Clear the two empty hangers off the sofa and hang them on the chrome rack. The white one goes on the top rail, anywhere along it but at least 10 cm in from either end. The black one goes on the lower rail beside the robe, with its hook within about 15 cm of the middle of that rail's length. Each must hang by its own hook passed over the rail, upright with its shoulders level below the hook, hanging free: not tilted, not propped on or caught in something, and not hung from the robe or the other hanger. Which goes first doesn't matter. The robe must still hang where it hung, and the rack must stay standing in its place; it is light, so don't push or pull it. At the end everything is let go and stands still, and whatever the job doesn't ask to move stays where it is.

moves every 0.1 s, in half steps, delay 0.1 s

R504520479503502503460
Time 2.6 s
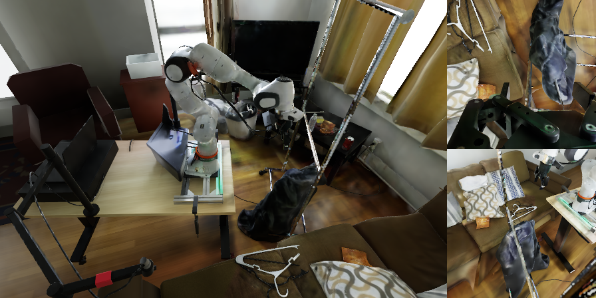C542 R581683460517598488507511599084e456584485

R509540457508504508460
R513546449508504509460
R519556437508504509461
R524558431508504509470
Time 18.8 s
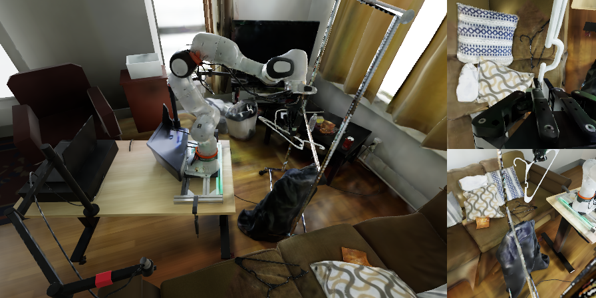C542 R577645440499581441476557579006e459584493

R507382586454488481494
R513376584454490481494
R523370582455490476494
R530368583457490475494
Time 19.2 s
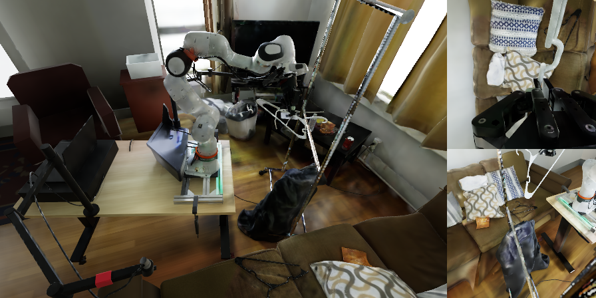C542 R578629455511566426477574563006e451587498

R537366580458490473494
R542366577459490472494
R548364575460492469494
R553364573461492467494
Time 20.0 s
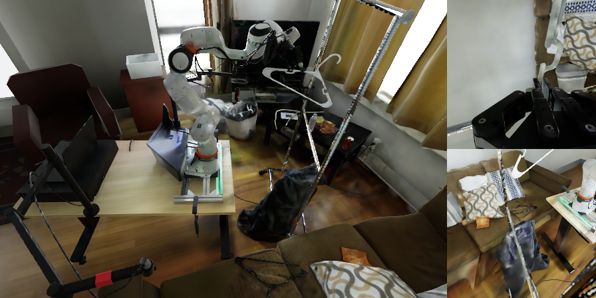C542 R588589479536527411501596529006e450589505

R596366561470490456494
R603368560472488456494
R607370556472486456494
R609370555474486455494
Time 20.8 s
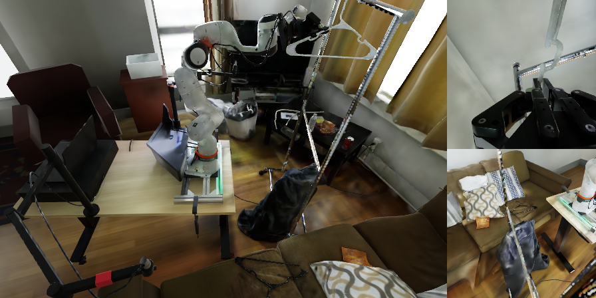C542 R608554495546485412539592505006e467587510

R533482510496494495494
R524488509497496497494
R522492510495496498494
R521492508495496498494
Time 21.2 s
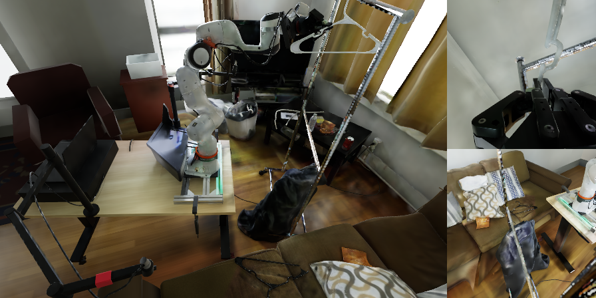C542 R611551495547483413542590506006e470586509

R519496505
R516498502
R509498500
R503498501
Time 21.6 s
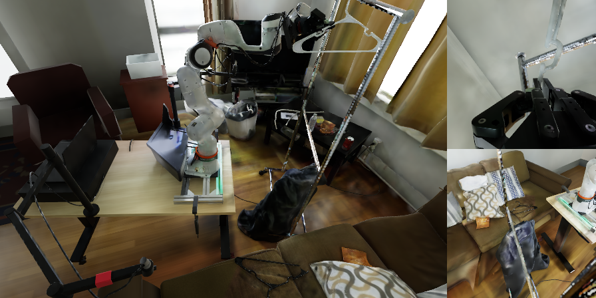C542 R613550496548481414543590504006e471586509

hold
hold
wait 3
R522498506
R548496510502500499494
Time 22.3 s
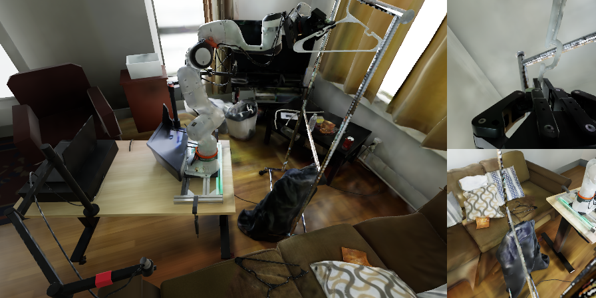C542 R614550496548481414543590504006e473586509

R575496513
R593498508506502498494
R593512499510502498494
R586524491513500499494
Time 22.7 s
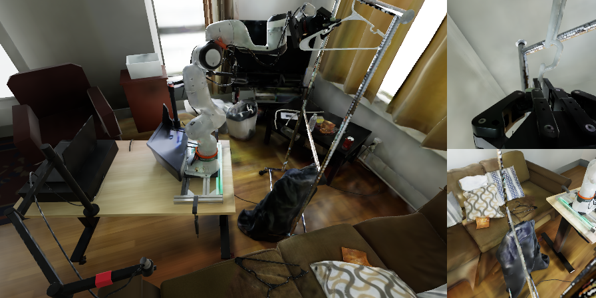C542 R622549501548476415544590500006e483585506

R562524482518498501494
R548538481519498503494
R535546491515498504494
R520540506509500505494
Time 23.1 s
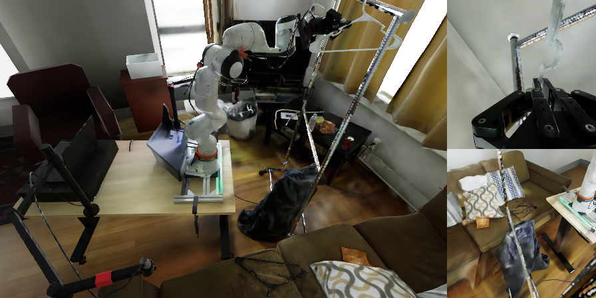C542 R632551498547479414546589503006e500585492

R507538517504500505494
R498534516
R497532512
R493528509
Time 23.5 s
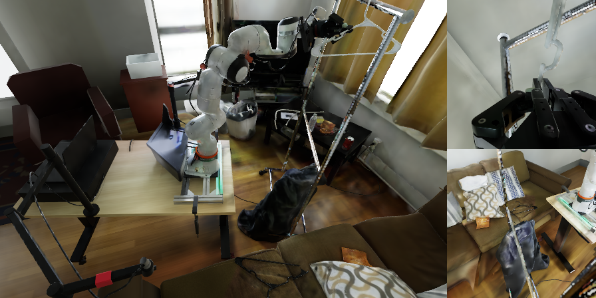C542 R634555498548482414545589506006e504586488

R493534509
R492536508
R491540508
R490540507
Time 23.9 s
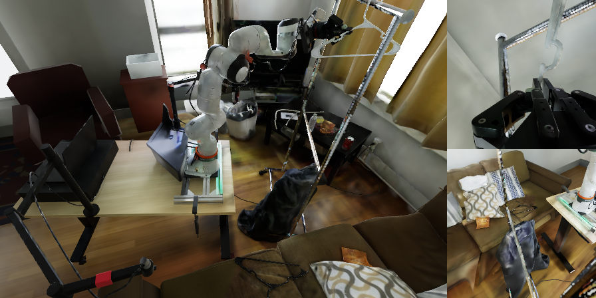C542 R634556499549482415545589506006e504586488

R489536505
R488530503
R487524501
R487522501
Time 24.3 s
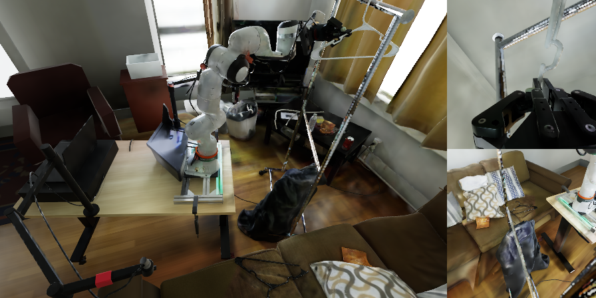C542 R635559499549482415545589507006e504586488

R487520501
R488516503
R488508503
R491502504
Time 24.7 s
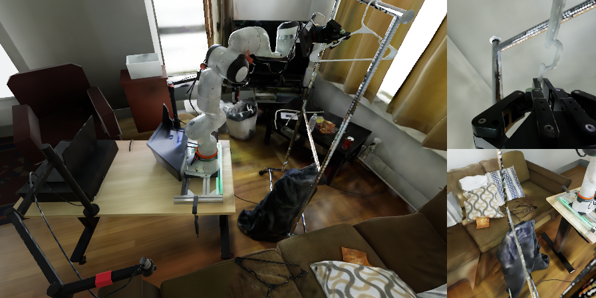C542 R634561499548483414544590507006e504586489

R493500503
R497500503
hold
hold
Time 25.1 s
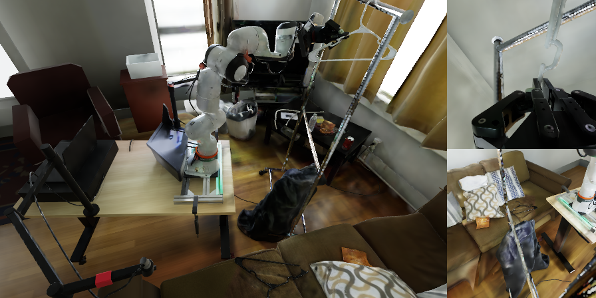C542 R633561499547482414544590505006e503586490

hold
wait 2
R503502501500498500536
R503502501500498500536
R503502501500498500534
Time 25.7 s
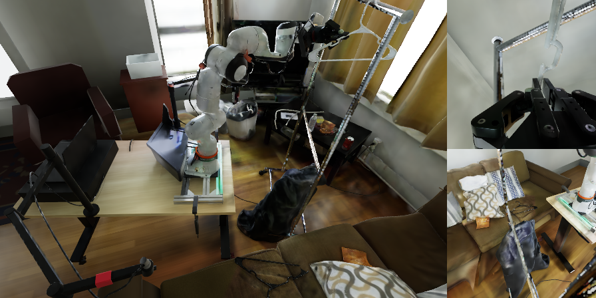C542 R633561499547482414544590505012e503586490

R502498499500498500525
R502494499500500500516
R502494499500500500507
R502494499
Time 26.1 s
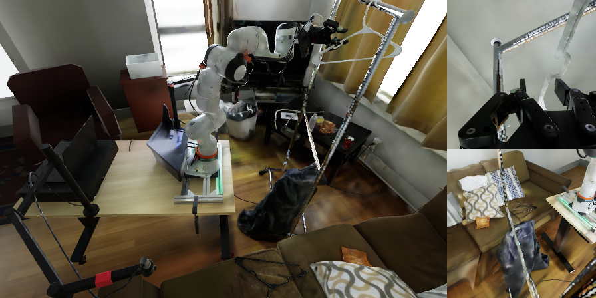C542 R633562499547482414544590506042e503586490

R502494499
R502494499
R502494499
R502494499
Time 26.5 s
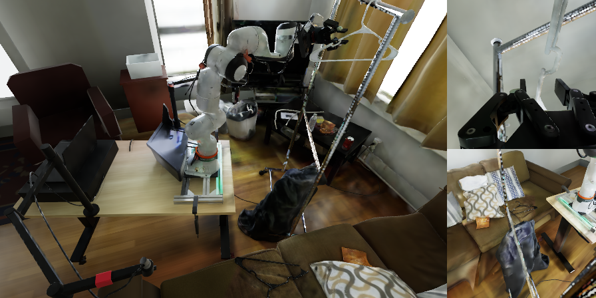C542 R633562499547482414544590506042e503586490

R502496499
R503496501
R503498501
hold
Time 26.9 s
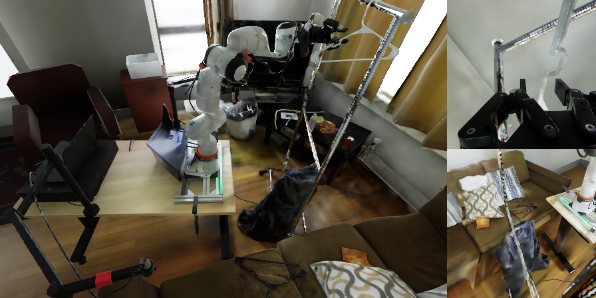C542 R633561499547482414545589506042e503586490

hold
R504502500
R504502500
R503504501
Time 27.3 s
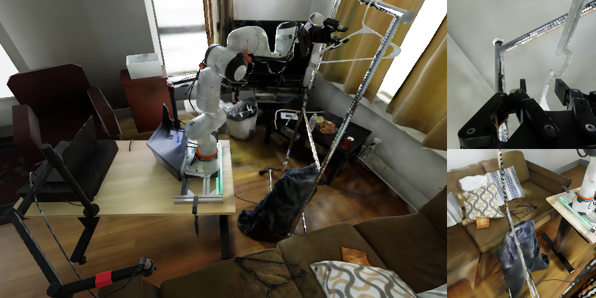C542 R633561499547482414545589506042e503586490

hold
hold
hold
hold
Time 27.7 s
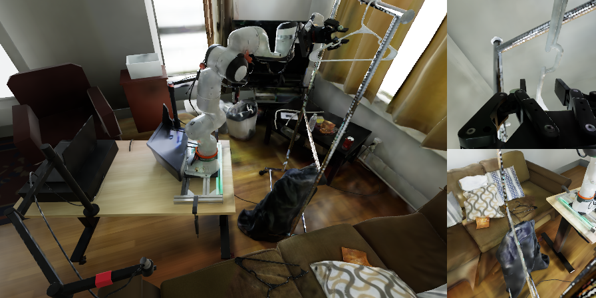C542 R633561499548482414544590506042e503586489

hold
hold
hold
R490502526
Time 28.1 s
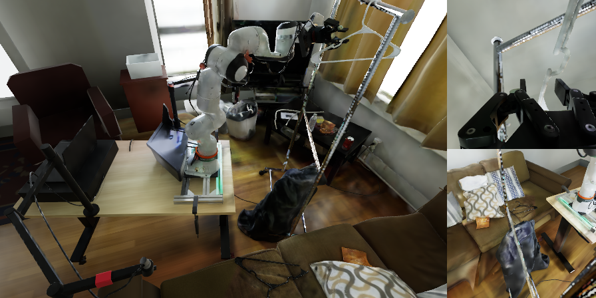C542 R633561499548482414544590506042e503586489

R478504555
R482506554
R467496549501504502500
R451480537502510504500
